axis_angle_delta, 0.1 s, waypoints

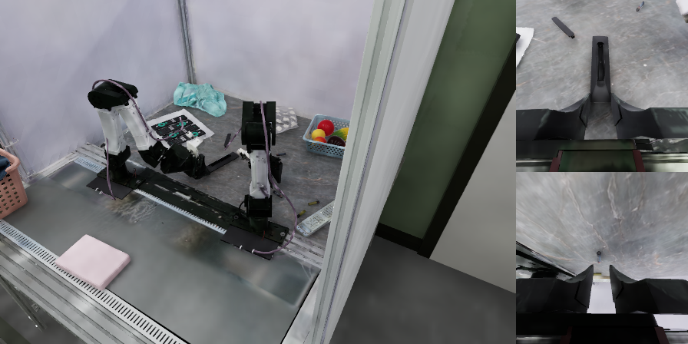R 194 -273 48, -4 -15 -99, 94 -34 2, 31. L 177 27 20, 87 -32 -38, -35 -94 0, 44. Camera -712 -644 902, 70 33 -64, 43 -90 0

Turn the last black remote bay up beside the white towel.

right position: -0.4 -0.2 -0.2; rotation: -0.47 0.87 -0.15 2.0; gripper: 3.1
left position: 0.0 0.0 0.0; rotation: 0.09 0.97 0.21 0.5; gripper: 0.0
